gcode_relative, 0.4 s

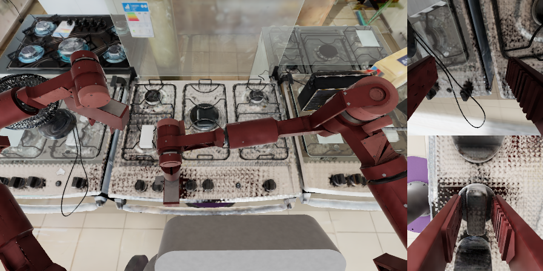R 287 146 38, 6 12 -99, 100 3 6, 24. L 451 367 176, 5 31 -95, -29 -90 -31, 60. Camera 113 37 756, 46 0 -89, -1 -100 0

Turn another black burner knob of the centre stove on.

T1 G91 G1 X-0.1 Y-7.0 Z26.2 A0.4 B0.3 C-6.0 S30.8
T2 G91 G1 X-42.3 Y-26.1 Z-5.3 A-9.9 B12.3 C-38.2 S60.0
